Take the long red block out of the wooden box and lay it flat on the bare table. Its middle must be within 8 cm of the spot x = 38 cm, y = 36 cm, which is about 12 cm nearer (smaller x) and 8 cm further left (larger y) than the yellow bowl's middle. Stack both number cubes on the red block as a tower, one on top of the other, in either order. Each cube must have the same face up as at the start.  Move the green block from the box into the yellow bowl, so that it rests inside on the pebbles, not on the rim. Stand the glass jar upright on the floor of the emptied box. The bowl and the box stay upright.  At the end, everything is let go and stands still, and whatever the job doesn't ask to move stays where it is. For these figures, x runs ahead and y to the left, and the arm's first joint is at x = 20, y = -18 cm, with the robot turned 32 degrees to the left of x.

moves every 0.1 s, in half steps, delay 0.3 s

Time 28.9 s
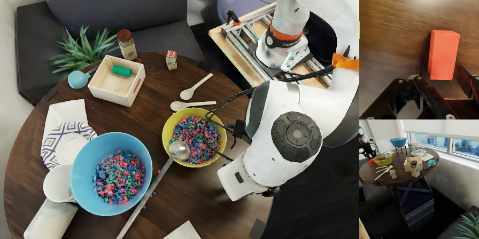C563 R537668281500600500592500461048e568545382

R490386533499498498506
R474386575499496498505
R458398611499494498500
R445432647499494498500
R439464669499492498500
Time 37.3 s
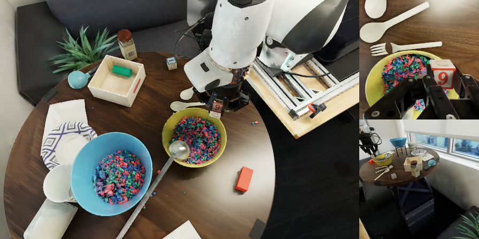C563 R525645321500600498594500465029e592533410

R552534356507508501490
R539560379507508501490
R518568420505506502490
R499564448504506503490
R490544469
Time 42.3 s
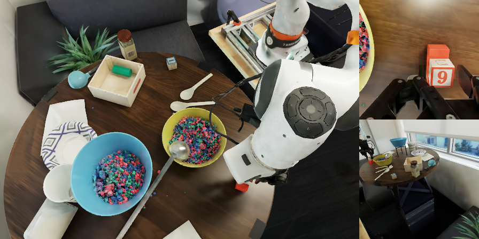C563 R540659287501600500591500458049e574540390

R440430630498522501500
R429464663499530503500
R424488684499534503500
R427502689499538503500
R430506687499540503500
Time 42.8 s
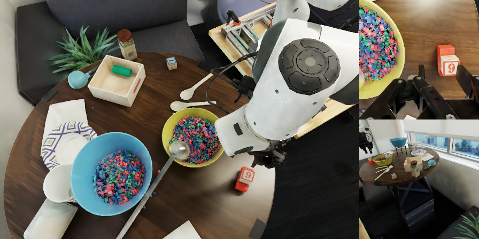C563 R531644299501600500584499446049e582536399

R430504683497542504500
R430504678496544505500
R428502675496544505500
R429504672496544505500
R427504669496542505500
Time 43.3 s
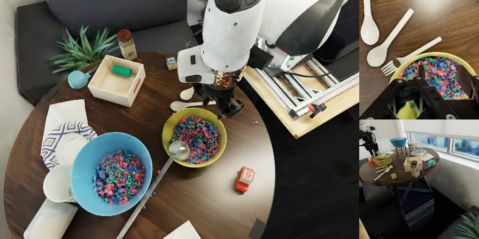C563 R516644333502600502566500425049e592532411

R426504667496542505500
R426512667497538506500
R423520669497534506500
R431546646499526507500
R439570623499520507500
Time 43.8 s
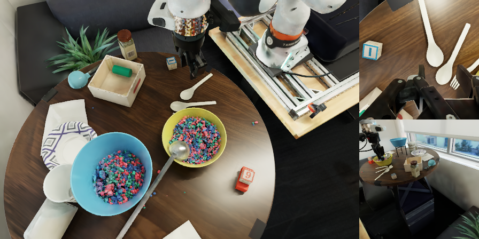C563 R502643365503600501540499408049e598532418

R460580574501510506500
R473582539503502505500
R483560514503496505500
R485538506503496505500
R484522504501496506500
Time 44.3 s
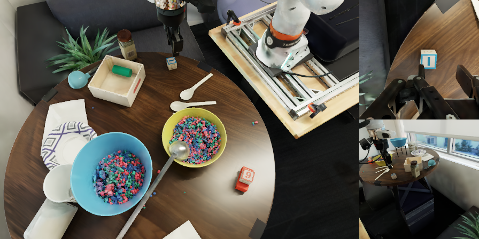C563 R494652387503600499525498403049e596532419

R484512504501496506500
R487510505501496506500
R487512505501496506500
R489512506503496505500
R494510506
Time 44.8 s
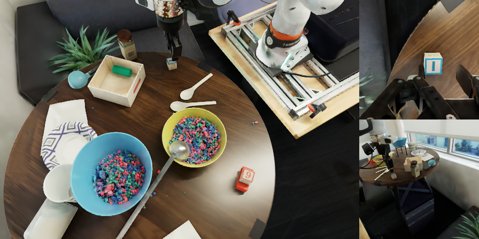C563 R493655387502600499525499403049e592532418

R497506504
hold
hold
hold
hold
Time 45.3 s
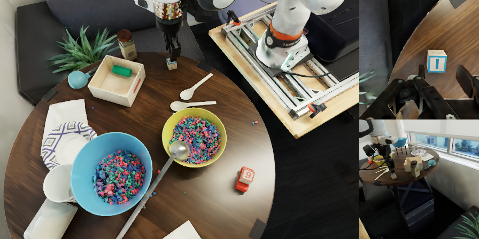C563 R492657388500600500527500404049e591532418

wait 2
R500516496
R498532496
R498550496
R499564498
R498560501
R498552501
R497536499
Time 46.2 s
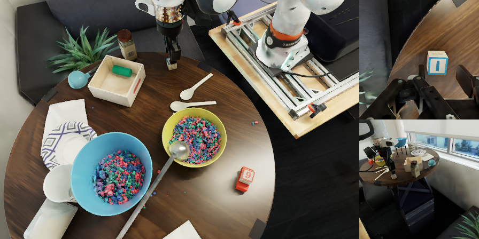C563 R492662387499600500527500404049e588532417

R497526499
R497514499
R499508498
R500504500500502500460
R500502500500502500460
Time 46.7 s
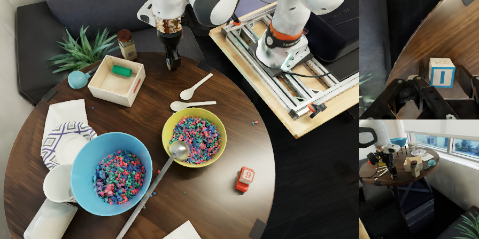C563 R492669387500600500527500404049e583533415

R500502500500502500460
R500502500500502500464
R500502500500502500471
R500502500500502500471
R500502500500502500471
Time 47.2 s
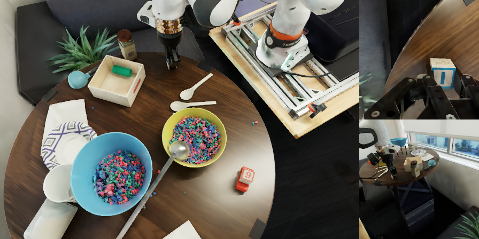C563 R492669387500600500527500404029e582533415

hold
hold
hold
hold
hold
hold
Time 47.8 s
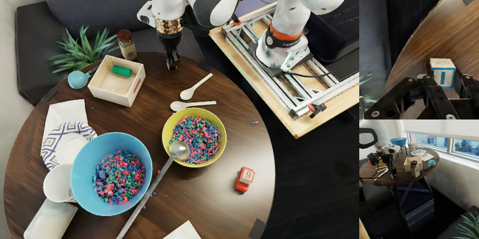C563 R491669387500600500527500404029e584533416

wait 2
R502478499
R502454499499498498490
R512412475499490498490
R523372454499484498490
R545364410499474498490
R566374374500468500490
R584406348499462498490
R592434337498460496490
R591454335500458496490
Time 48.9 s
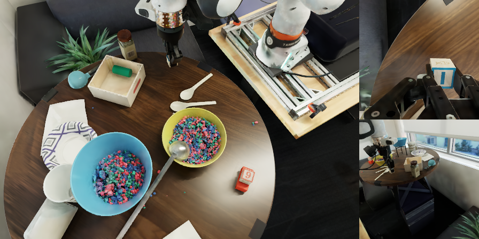C563 R494655377499600501535501406029e591532417

R587462337499458494490
R585462336499456494490
R583464333501456493490
R580466332501454493490
R580468328502454492490
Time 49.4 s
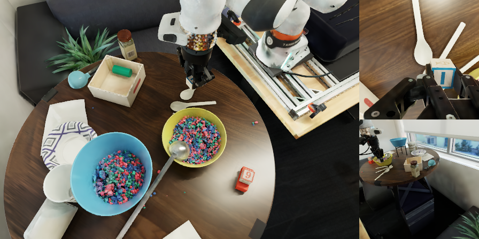C563 R510647347497600500560502420029e596532416

R578470329502456492490
R575470328502456492490
R574476329503458494490
R572480330505462493490
R563506346506468494490
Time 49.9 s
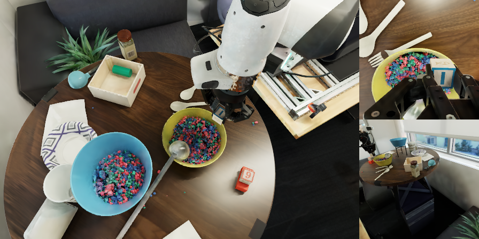C563 R527643316497600498579501439029e591533408

R553528362506474494490
R532546408506484494490
R514554442506490494490
R499542469503496496490
R493526479
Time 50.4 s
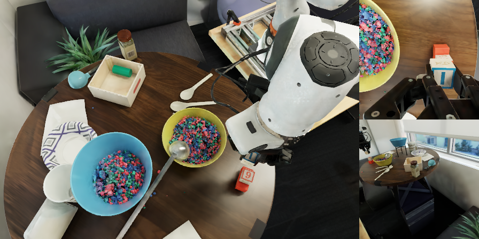C563 R539647290498600499590501456029e581536397

R496508484
R495496487
R497492490
R497492490
R497492490
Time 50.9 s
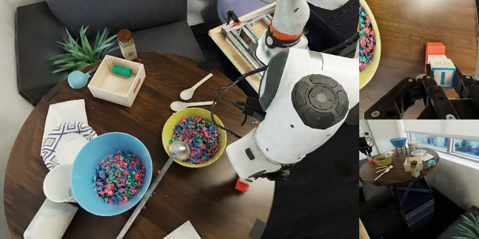C563 R540655287500600500591500458029e576539390

R497492490
R497492490
R498492492
R499492494
R500492496
R502494499
R503496501
R502498504
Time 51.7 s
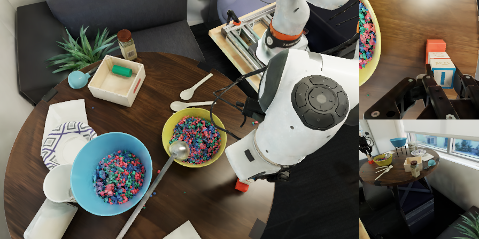C563 R539654286500600499591500458029e575540390

R501500506
R501500506
R501500506
R500500504
hold
hold
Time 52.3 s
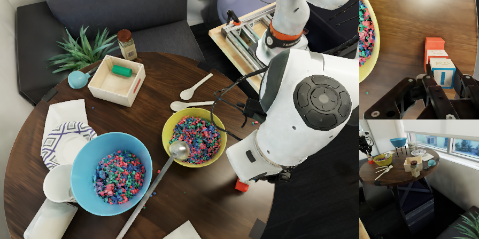C563 R539654285500600499591500458029e575540390

hold
hold
R498498501500500500520
R498498501500500500520
R498498501500500500520
R500500500500500500513
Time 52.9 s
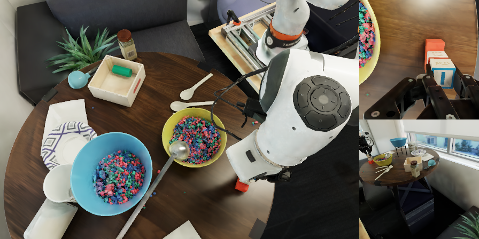C563 R539654286500600500591500458029e575540390

hold
hold
hold
hold
hold
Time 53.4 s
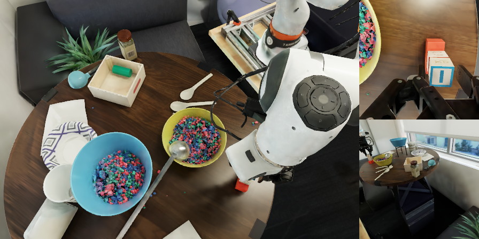C563 R539654286500600500591500458049e575539390

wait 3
R500476500
R500452500
R483430518500500500526
R468414538500498500526
R436426575499498498524
R412442606498496496514
R391466631496496497500
R385484646496494497500
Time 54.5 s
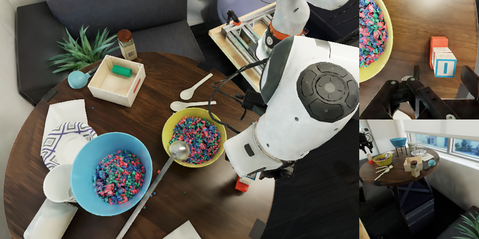C563 R535644289499600502590502457071e577538394

R387496649496494497500
R392498646496492497500
R394498641495492498500
R394496636493492499500
R393496635493494499500
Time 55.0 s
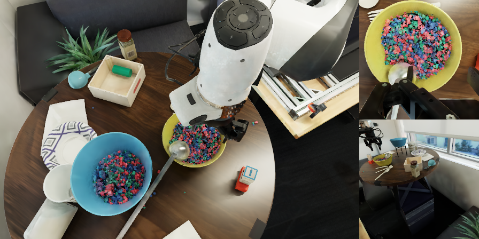C563 R510640314500600503591502459076e579535402

R391496631491494500500
R390496629491492500500
R388496626491492500500
R384496622491492500500
R376496616491492500500
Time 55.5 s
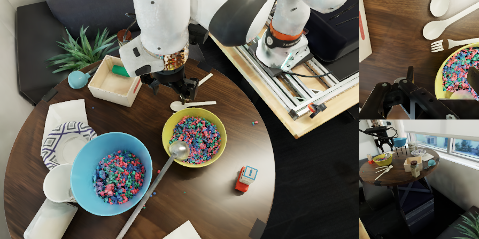C563 R487640341500600504592501460076e577535407

R370506613491494500500
R367516612493494499500
R380542594493494499500
R395564575493494499500
R427572537493494499500
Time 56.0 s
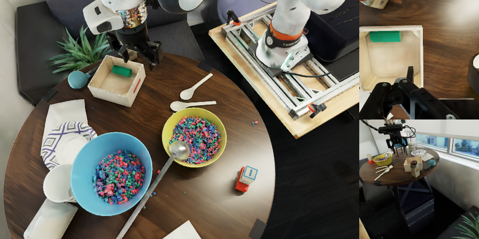C563 R465640368500600503593502462076e571536410

R452570508492494502500
R469546489492496502500
R479522482493496504500
R482504483491496505500
R483496484491496505500
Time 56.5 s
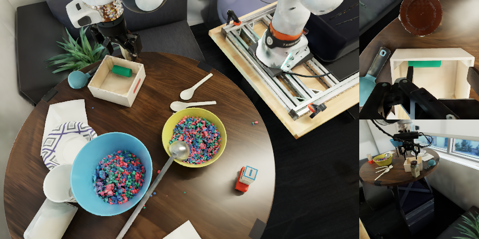C563 R455652380502600504593499463076e560540410

R485496485491496505500
R486498487491496505500
R488500491494498506500
R493500495
R497502499
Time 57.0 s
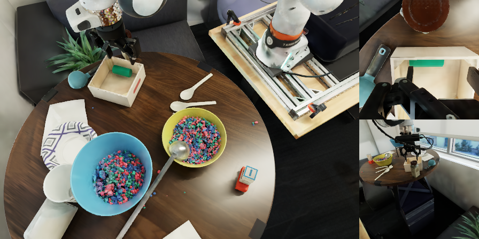C563 R453652378502600501593499464076e559541409

hold
R503504501
R503504501
R504502500
R504502500
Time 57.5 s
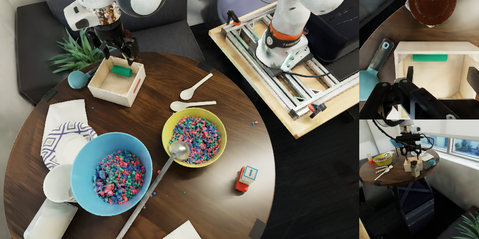C563 R452652377500600500594500465076e559541409

hold
hold
hold
hold
R501496502
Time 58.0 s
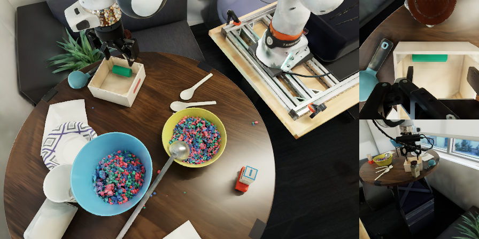C563 R452652377500600500594500465076e559541409

R501496502
R501496502
hold
hold
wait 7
R498514501
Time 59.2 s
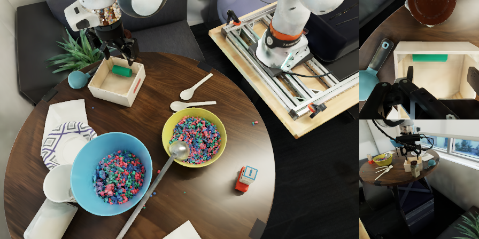C563 R452652377500600500594500465076e558541409

R492526502
R488542502
R483554502500498500500
R479562502
R476566502
R479558502
R480552501
R484540500
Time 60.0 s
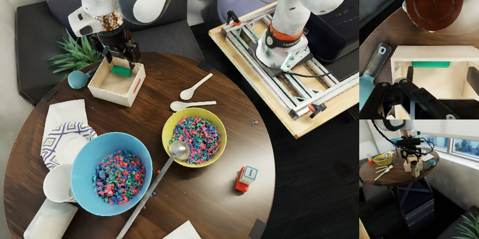C563 R452659378500600500593500464076e556542408

R484530500
R487522500
R487516500
R487512500
R487512500
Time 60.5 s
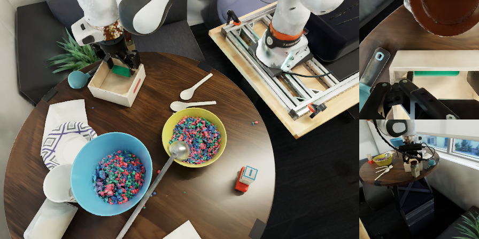C563 R451665378500600500593500464076e553544408

R488512499500494500460
R488512499500494500460
R489510501500496500460
R489508501500498500460
R491508500500498500460
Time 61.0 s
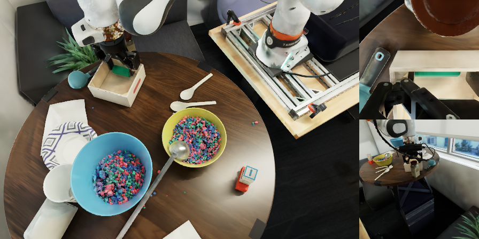C563 R451666378500600500594500465062e553544407

R491508500500498500460
R493508499500500500460
R495508498
R496508497
R499508498
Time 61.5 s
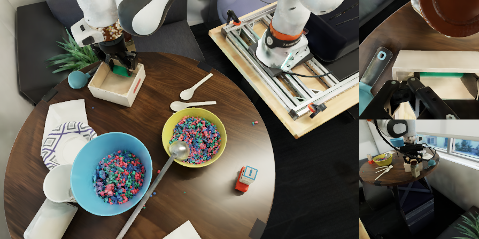C563 R450666379500600500594500466060e552545407

R501508497
R501508497
R501508497
R501508497
R501508497
R501508497
R501508497
R501508497
R501508497
R501482497
R501458497
R503404496
R507354496
R534322475501506497490
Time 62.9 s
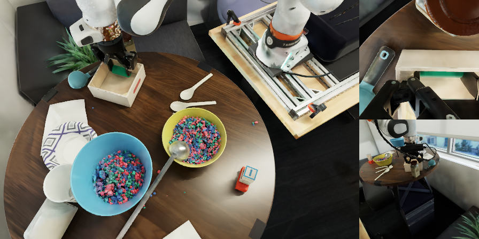C563 R449665378499600500594501466060e553544408

R561306453501510497490
R600338419501514497490
R627376393503518496490
R646420374503522496490
R657452370504524495490
